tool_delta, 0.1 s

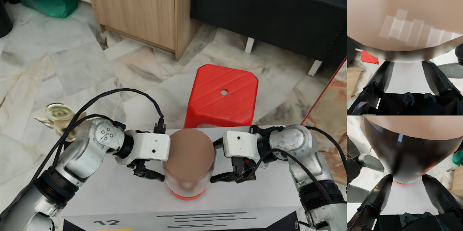R 81 607 236, -77 64 1, -7 -10 99, 57. L -30 608 240, 63 78 1, -17 16 -97, 57. Camera 1071, -1 86 50, 100 1 0

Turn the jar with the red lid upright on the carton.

R524501505502505494499 L528500497499507507499
